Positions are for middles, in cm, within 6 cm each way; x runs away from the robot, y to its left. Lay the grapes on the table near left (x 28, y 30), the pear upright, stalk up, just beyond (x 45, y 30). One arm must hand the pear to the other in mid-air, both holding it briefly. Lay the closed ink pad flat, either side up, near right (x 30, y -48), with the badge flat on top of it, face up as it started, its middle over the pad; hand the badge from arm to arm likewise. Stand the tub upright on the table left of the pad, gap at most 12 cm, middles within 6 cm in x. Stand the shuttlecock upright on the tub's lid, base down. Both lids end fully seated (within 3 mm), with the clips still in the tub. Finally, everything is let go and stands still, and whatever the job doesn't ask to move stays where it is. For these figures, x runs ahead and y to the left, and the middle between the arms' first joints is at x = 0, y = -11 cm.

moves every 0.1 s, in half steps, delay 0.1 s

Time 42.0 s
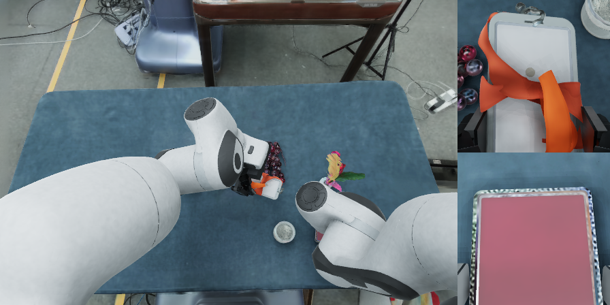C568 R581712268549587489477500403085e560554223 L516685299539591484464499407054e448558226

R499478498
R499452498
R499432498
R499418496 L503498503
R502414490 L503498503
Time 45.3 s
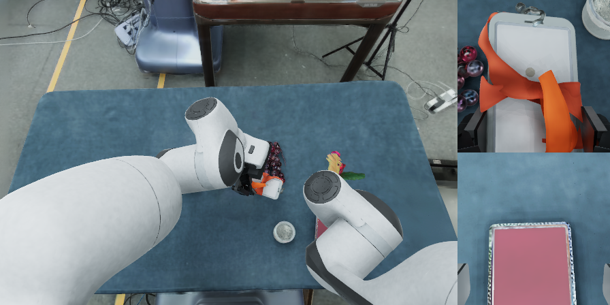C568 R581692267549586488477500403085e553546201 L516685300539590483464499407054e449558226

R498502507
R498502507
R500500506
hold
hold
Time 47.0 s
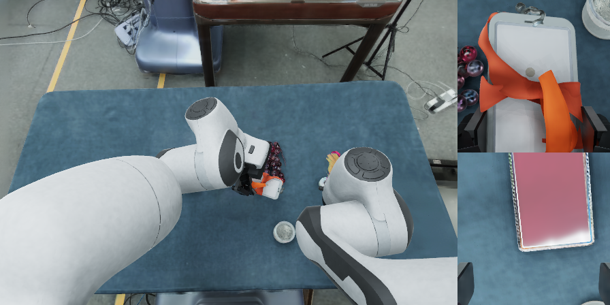C568 R564684278512599496470499404080e552545193 L516685300539591483463499407054e449558226

R414454535516500549500
R415458536516500549500
R415462536518500548500
R422470533518500548500
R427476529518500548500
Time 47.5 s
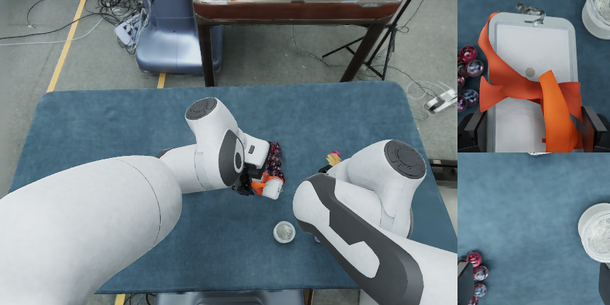C568 R549678286481598506467499406080e554545190 L516685300539591483463499407054e449558226

R449484518513498534500
R455490515513498534500
R456496517514498535500
R461498513511498531500
R464502513512498532500
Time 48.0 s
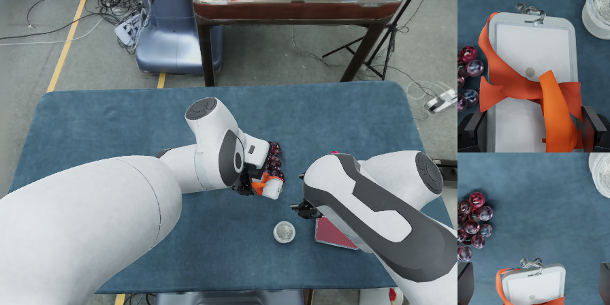C568 R541675290460590516464501407080e555545190 L516685300539591483463499407054e449558226

R462502511512496535500
R464502510512496535500
R467502510509496529500
R468504512508496522500
R468500509507494518500
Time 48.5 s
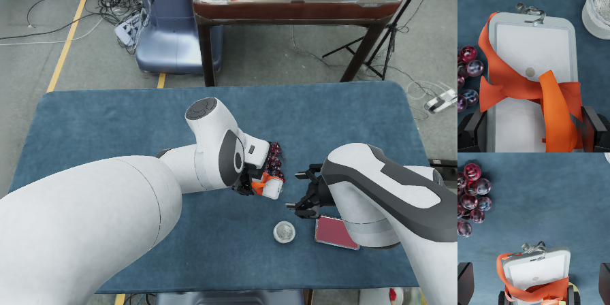C568 R538677291446581523462500408080e556545195 L516685300539591483463499407054e449558226

R467502507506494513500
R467502507504494510500
R471498506502494509500
R476496505502494509500
R477494504504494507500
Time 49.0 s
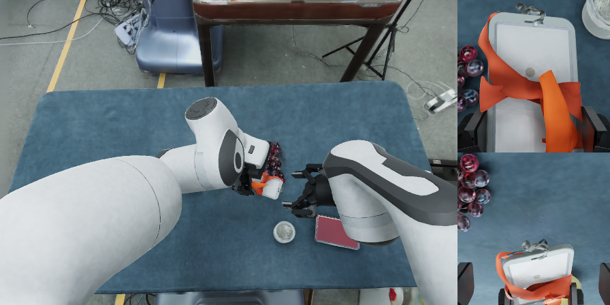C568 R536678292443579524462500408080e555546198 L516685300539591483463499407054e449558226

R479494503504494507500
R480492501504494507500
R480492501502494506500
R483494502502496506500
R487496500
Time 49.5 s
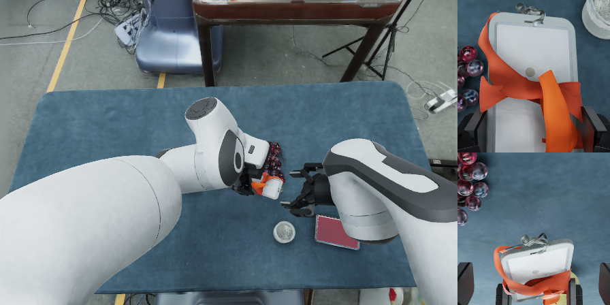C568 R535678293441577523463500407080e555546198 L516685300539591483463499407054e449558226

R494498500
hold
hold
hold
hold
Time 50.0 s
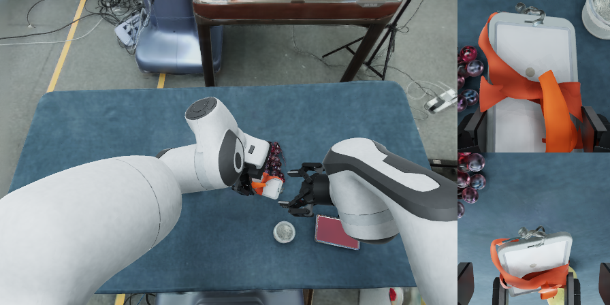C568 R533677293440576524464500407080e555546199 L516685300539591483463499407054e449558226

hold
R490516504
R480530507500504500500
R480530507
R478536508
R479536510
R485528510
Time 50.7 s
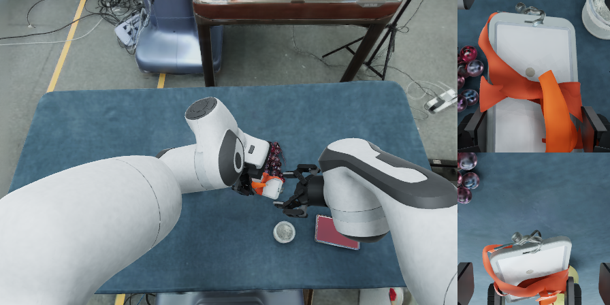C568 R530681294438575524463499407080e554546202 L516685300539591483463499407054e449558226

R486528512499500493500
R488526510499502493500
R491522511500502494500
R491522508500502494500
R491522508500500494500
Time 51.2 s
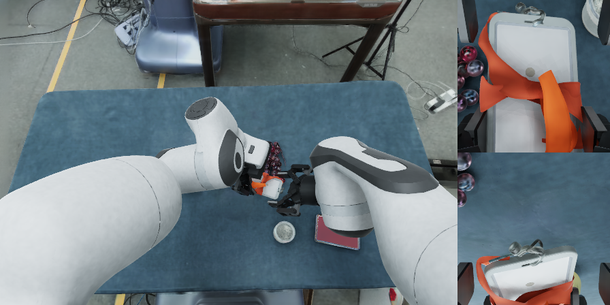C568 R527684295438575524462499407080e552548207 L516685300539591483463499407054e449558226

R492518507500500494500
R492518507500500494500
R492518507500502494500
R495514504500502494500
R497512503499502493500
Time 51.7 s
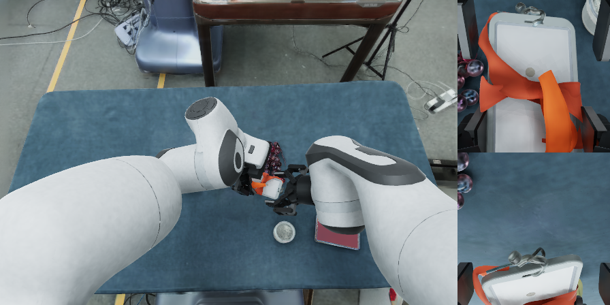C568 R526687296438575524463499407080e550549210 L516685300539591483463499407054e449558226

R500508503499500493500
R500506503
R501504502
R500504500
R500504500499502496460
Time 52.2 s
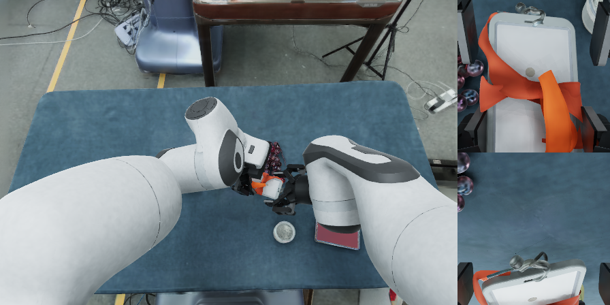C568 R525688296439576524463500407080e550549211 L516685300539591483463499407054e449558226

R502502499499502498460
R502500499499502498461
R502500499498502501471
R502498499498502501481
R502498499498502501483
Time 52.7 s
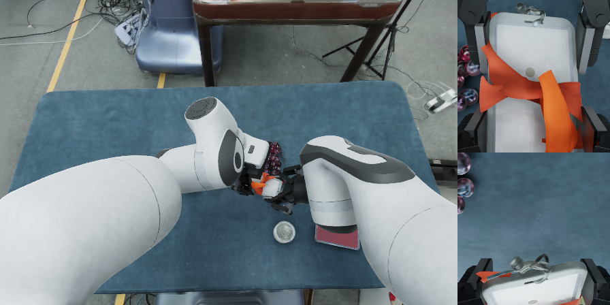C568 R525688296441577524463501407055e550549211 L516685300539591483463498407054e448558226

R502500499498502501483
R502500499498502501483
hold
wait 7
L500500500502498499531
L500500500502498499531
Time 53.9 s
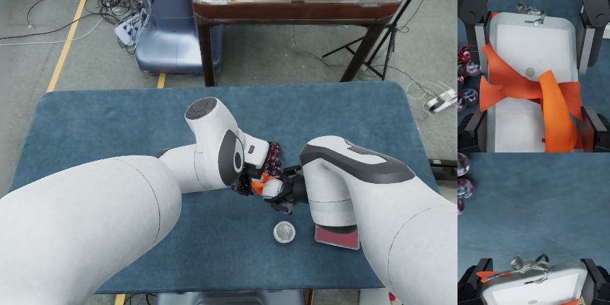C568 R525688296441577524462500407055e550549211 L516685300539591483463498407054e448558226

L500500500502498499531
L500500500502498499522
R495498497504494499490 L500502500500498500513
R493498498504494499490
R493498498504494499490
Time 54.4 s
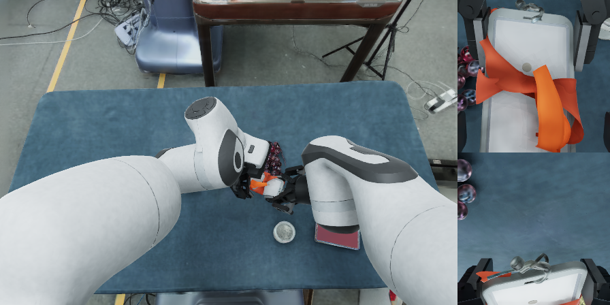C568 R526688296441577525460499408055e550549211 L516685300539590483464499407085e448558226

R493498498503494500490
R496498498
R496498498
hold
hold
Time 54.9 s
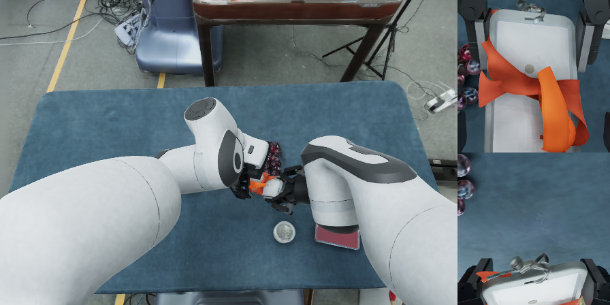C568 R525688296440576524462500407055e550549211 L516685300539591484464499407085e448558226

hold
L491476505
L481450509
L482440528501508502500
L484438543500516503500
R506500476 L502474554500532506500
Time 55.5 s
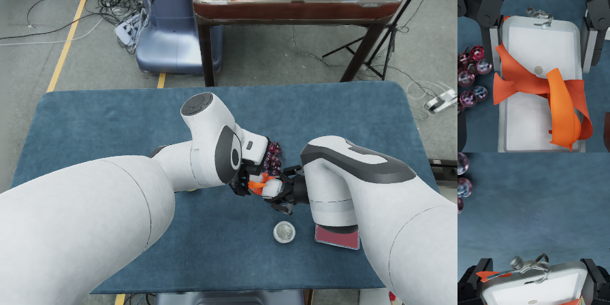C568 R525688296440576524463500407055e550549211 L515680302540591485464500407085e447557225

R508502451500496500490 L521512561499544508500
R515504429500494500490 L538548565501554510500
R521500414502492499490 L547574570501558510500
R535496412503492500490 L554584572502562509500
R547494414503492500490 L556584574502562509500
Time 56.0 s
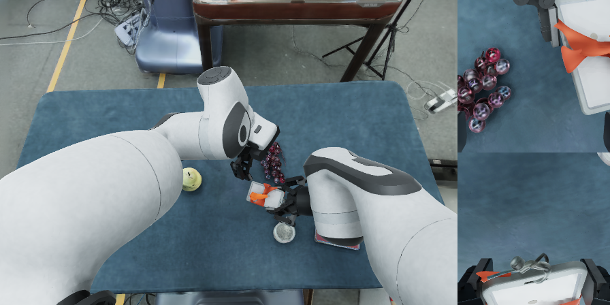C568 R527691287440577521465499406055e551548208 L518680310531593479442501418085e450562231

R562494425504492502490 L552576569504562507500
R573494434503492503490 L545566564504562507500
R582496448503492503490 L537556558504562507500
R587498457503492503490 L530550553504562507500
R590500467503492500490 L522544547507562508500
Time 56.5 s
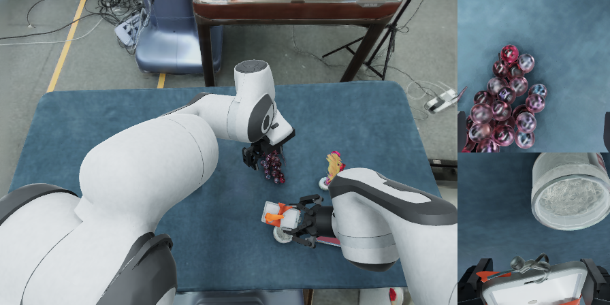C568 R538692274439577518471499404055e556546202 L526690319519594473418501443085e458577244

R591502474503492500490 L518540542507562508500
R592502481503492500490 L514536535507562508500
R595504487501492502490 L512532532507562505500
R598508494500492500490 L509530529504548505500
R602514499500492500490 L505528527502534506500
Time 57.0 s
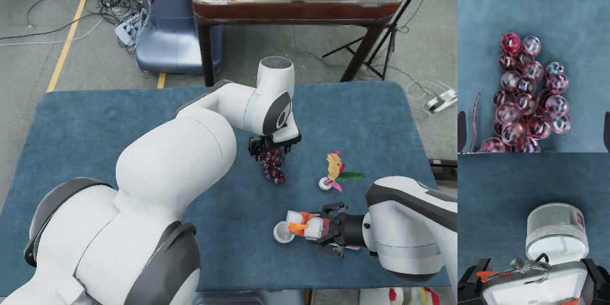C568 R554692269437576516476500403055e560547201 L531694324508596473403501475085e463587249

R605518499499492498490 L498524523501522504500
R607522498499492498490 L494520518500514506500
R601528497497494497490 L491516511500510506500
R597534499496494498490 L489514509500508506500
R582542498 L490512506500508506500
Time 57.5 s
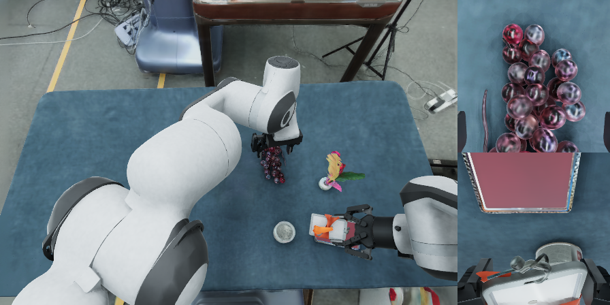C568 R571693268437576515478502402055e564548207 L532696326506596474401502483085e464591250

R571550500 L490512506500508506500
R554554498 L491512505498506504500
R541556502 L495510504
R528552505 L498506504
R521550509
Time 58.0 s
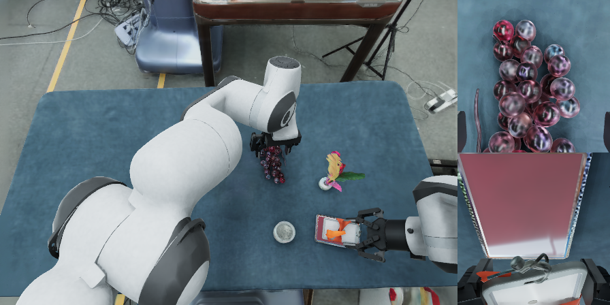C568 R580699266437577512481500402055e566552217 L531698326503596473401500486085e465593251

R515544511
R512540514
R509534513
R509532513
R509524513
